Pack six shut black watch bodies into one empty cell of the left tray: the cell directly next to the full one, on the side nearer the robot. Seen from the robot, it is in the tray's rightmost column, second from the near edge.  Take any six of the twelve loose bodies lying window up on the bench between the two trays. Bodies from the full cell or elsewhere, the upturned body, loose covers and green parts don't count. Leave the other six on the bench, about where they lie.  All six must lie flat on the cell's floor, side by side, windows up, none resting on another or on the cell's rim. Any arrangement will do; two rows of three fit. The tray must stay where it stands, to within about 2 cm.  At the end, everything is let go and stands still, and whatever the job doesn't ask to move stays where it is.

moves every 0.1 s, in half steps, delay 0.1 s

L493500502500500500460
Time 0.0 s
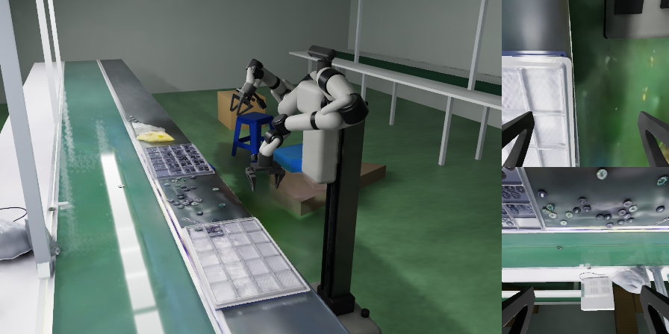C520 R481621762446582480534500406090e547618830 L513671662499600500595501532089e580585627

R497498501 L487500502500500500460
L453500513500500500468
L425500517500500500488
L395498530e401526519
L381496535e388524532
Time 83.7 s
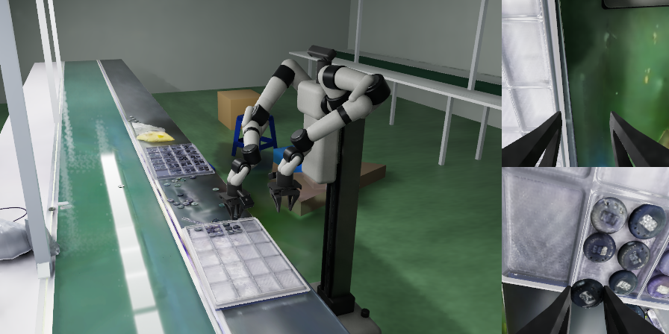C520 R485696651501600501413501450027e507617728 L529675624500600500595500531041e599570632

R499500491
R501498492
R498498493
R498498493
R500498494
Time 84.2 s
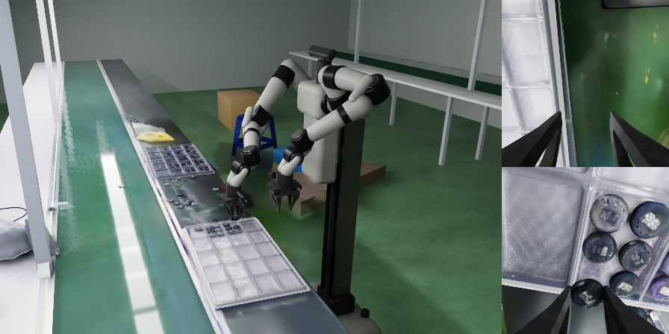C520 R485696650501600500414501450027e507617728 L529675624500600500595500531041e599570632

R501498496
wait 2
R498504499
R499506497
R501506496
R501506498
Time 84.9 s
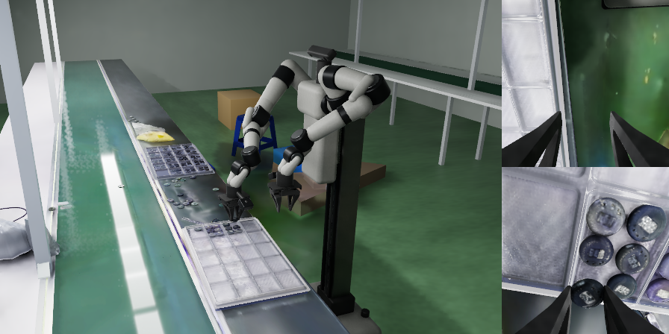C520 R485697650500600500414500449027e508617727 L529675624500600500595500531041e599570632

hold
hold
hold
hold
R500500500500500500517
R501500498500500500517
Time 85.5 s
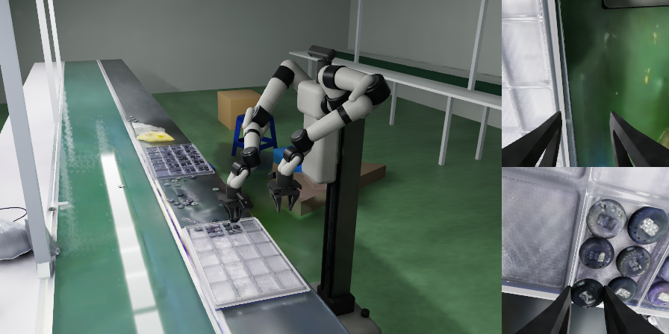C520 R485697650500600500414500449031e508618727 L529675624500600500595500531041e599570632

R501498498500500500511
hold
hold
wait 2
R500486500
R499474502
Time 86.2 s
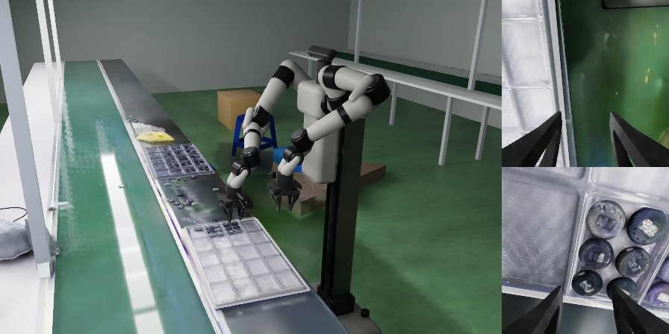C520 R485697649500600499414500449042e508617727 L529675624500600500595500531041e599570632

R497454503
R493444508
R488452510
R488462510
R486484514
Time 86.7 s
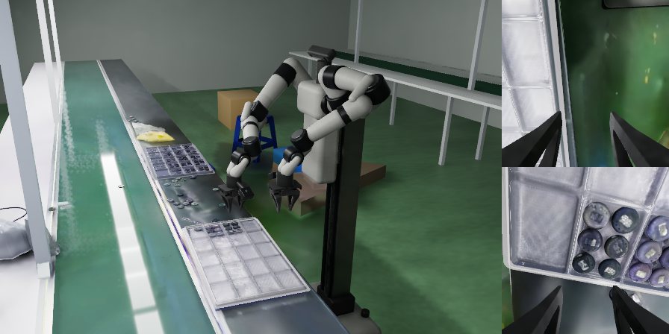C520 R485685648500600499414499448042e505612728 L529675624500600500595500531041e599570632

R483496513
R488502510
R492500505
R493502506
R495500507
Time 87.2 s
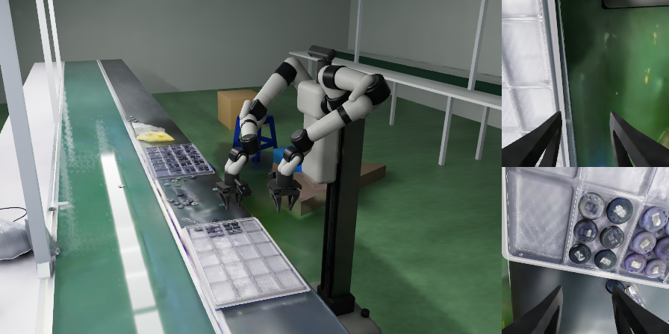C520 R483684649500600499414499449042e504611729 L529675624500600500595500531041e599570632

R498500506
R496500505
R496502505
R499500504
hold
hold
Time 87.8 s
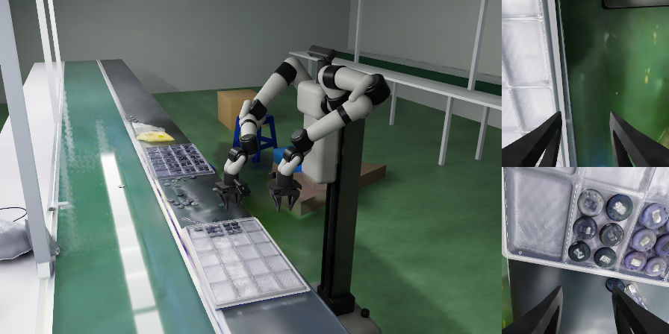C520 R482684650500600500414500449042e504611729 L529675624500600500595500531041e599570632

hold
hold
hold
hold
hold
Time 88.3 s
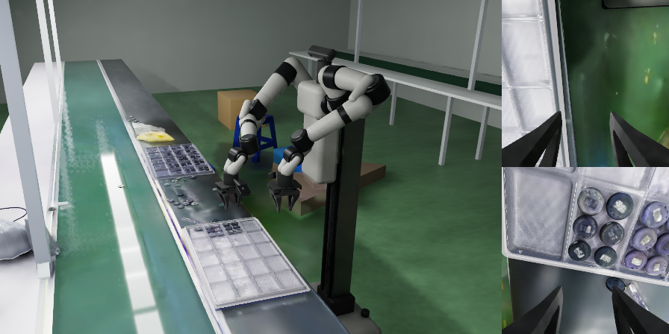C520 R482684650500600500414500449042e504611729 L529675624500600500595500531041e599570632

hold
hold
hold
hold
hold
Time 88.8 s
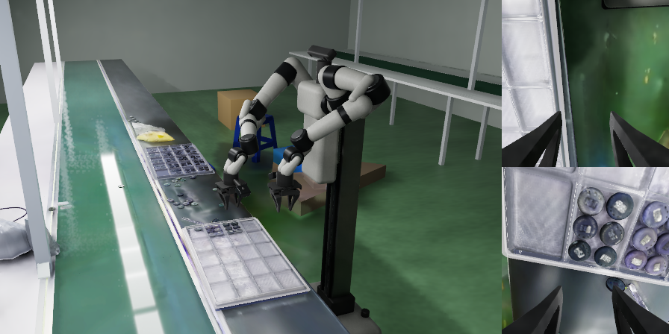C520 R482684650500600500414500449042e504611729 L529675624500600500595500531041e599570632

hold
hold
hold
hold
hold
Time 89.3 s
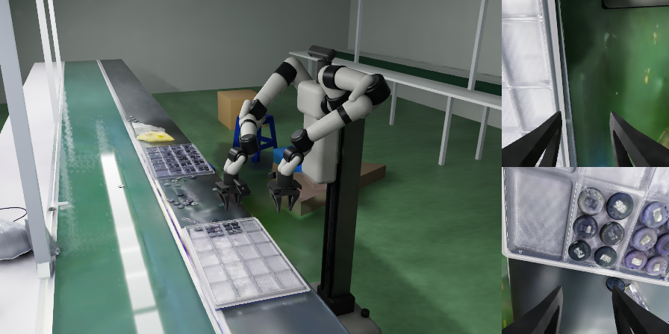C520 R482684650500600500414500449042e504611729 L529675624500600500595500531041e599570632

done
